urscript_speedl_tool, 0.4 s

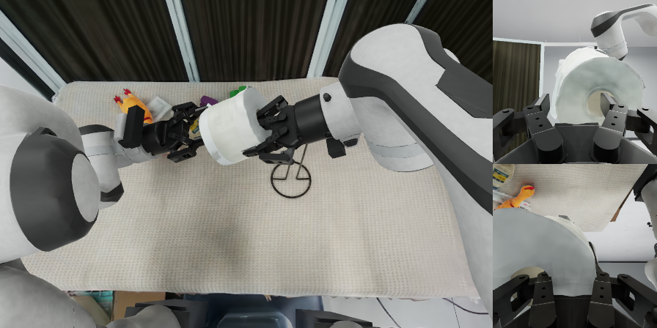R -2 482 262, -85 53 -3, 3 0 -100, 31. L -93 525 328, 91 -42 3, 3 0 -100, 62. Camera 866, -1 91 41, 100 2 0

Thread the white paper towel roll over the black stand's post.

speedl(in_tool([0.056, -0.032, -0.090, 0.03, 0.92, -0.01]), a=5) # right
rq_move(255) # right
speedl(in_tool([0.000, -0.002, -0.072, 0.01, -0.11, 0.00]), a=5) # left
rq_move(70) # left
